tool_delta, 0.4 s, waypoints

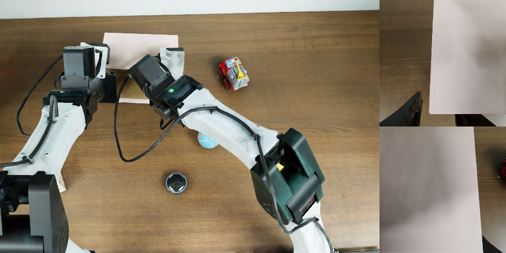R -29 770 419, 3 78 63, 100 -2 -2, 31. L -204 763 428, 3 77 64, 100 0 -3, 31. Camera 895, 1 93 37, 100 -1 0

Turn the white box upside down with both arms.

R505505511499500501496 L499503518500498501496
